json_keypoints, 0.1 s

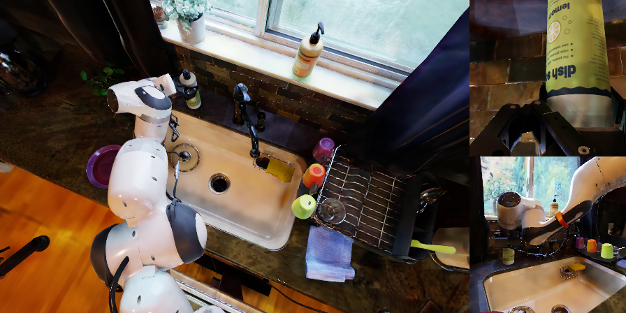R 762 447 146, 77 -19 -62, 24 97 0, 62. Camera 306 55 912, 31 13 -94, 41 -91 1
{"arm": {"points": [670.1, 469.1, 219.7, 752.2, 406.7, 145.9, 771.6, 486.4, 145.7]}}

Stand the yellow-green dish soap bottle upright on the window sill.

{"arm": {"points": [657.9, 469.7, 251.1, 744.9, 426.2, 177.7, 754.9, 467.0, 177.5]}}
